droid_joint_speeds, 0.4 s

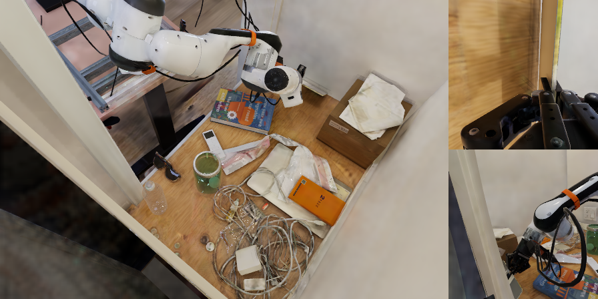R joints -31 67 60 -110 -18 152 12, 541 397 85, -14 71 -69, -13 68 72, 6. Camera 917 -361 997, -34 32 -88, 67 74 2

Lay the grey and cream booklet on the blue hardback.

[-0.18, -0.11, 0.12, -0.09, 0.03, -0.11, 0.01, 1.00]
